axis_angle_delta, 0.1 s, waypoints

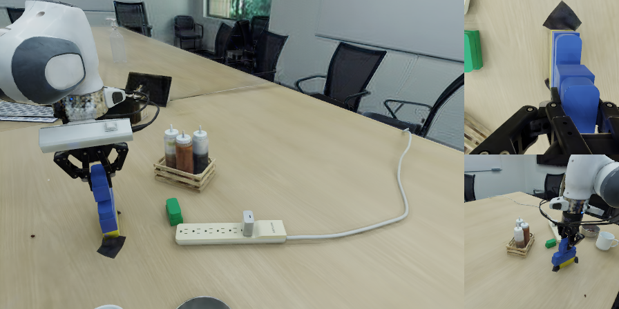R 504 244 131, -1 0 -100, -93 36 1, 31. Camera 371 -262 502, 63 57 -53, 70 -71 6

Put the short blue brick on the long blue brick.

position: 0.5 0.1 -1.2; rotation: -0.77 -0.43 -0.46 0.3; gripper: 0.0
